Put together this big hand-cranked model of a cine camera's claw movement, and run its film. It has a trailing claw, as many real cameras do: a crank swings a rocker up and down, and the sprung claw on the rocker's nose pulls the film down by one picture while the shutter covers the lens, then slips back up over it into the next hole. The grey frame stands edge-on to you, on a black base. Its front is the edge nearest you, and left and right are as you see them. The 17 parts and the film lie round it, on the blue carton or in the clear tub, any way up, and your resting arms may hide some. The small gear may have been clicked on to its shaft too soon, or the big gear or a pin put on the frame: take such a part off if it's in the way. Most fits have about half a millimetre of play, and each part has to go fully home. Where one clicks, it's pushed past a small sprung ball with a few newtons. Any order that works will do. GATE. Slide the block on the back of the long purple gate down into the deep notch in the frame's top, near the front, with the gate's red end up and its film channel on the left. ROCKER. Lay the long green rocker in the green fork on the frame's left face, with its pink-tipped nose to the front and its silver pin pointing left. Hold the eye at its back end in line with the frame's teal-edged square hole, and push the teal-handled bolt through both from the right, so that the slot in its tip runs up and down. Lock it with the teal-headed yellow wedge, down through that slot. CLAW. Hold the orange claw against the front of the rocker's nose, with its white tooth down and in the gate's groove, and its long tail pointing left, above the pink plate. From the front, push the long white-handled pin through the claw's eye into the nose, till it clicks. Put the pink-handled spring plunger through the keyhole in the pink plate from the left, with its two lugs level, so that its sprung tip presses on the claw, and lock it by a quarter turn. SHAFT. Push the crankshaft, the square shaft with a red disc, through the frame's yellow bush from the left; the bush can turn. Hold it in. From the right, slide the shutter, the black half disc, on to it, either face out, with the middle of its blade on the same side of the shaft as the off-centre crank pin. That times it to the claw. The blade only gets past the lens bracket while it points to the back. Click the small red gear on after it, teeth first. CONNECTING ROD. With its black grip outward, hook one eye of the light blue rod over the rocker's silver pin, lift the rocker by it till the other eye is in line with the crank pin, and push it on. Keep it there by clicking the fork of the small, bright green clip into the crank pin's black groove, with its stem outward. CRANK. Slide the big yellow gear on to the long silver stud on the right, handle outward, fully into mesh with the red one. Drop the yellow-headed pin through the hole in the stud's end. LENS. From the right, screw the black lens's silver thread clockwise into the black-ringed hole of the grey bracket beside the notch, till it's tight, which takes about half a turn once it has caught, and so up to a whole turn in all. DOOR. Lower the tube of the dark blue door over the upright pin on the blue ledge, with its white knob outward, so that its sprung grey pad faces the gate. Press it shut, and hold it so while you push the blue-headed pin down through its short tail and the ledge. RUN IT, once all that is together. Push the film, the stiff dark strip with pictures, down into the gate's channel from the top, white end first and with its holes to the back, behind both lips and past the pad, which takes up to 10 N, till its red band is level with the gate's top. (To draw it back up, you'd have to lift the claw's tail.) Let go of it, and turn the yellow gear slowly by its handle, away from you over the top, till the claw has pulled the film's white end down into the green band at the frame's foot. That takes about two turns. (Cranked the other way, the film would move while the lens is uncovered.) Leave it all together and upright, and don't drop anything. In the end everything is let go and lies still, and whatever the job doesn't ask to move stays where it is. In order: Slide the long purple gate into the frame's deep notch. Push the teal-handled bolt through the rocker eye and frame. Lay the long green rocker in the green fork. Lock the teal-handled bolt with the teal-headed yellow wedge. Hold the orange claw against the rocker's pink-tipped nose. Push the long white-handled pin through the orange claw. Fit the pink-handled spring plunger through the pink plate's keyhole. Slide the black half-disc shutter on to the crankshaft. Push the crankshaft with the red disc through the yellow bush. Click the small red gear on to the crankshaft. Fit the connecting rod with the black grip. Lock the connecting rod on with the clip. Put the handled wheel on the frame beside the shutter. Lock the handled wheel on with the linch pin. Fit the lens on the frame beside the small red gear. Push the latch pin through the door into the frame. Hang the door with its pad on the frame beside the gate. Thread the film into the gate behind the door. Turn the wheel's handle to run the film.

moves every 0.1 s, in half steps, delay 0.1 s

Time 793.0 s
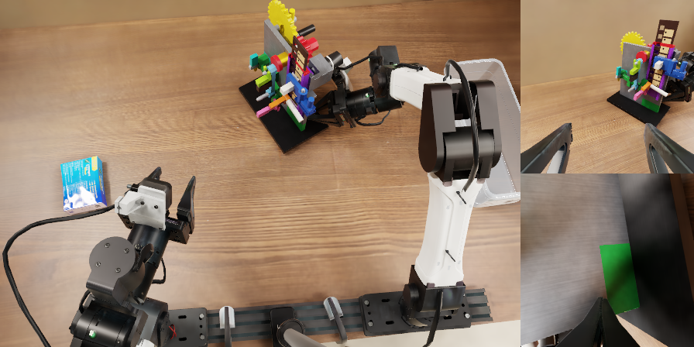C569 R523708365409542495542591504000 L465661312527514595596500473057

R498512506519472521500
R500514506523474523500
R500514508527476521500
R492514506525482517500
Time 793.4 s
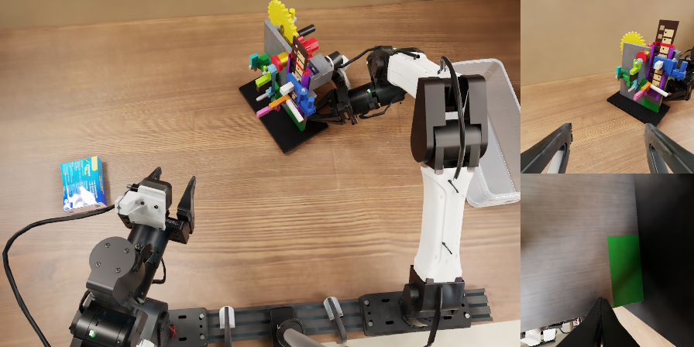C569 R523708364408536484534593510000 L465661312527514595596500473057

R484514503519488515500
R478512497511492511500
R472512493504494508500
R470512490500494508500
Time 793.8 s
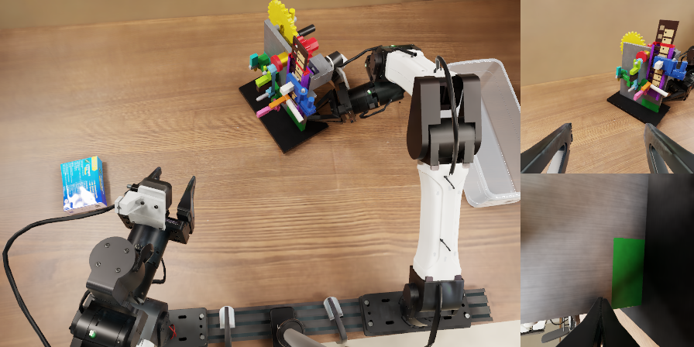C569 R523708364408534483531593520000 L465661312527514595596500473057

R467512482496492508500
R461512476492492508500
R459512476492490508500
R454512470492490508500
R450512465490490507500
R444512457487488509500
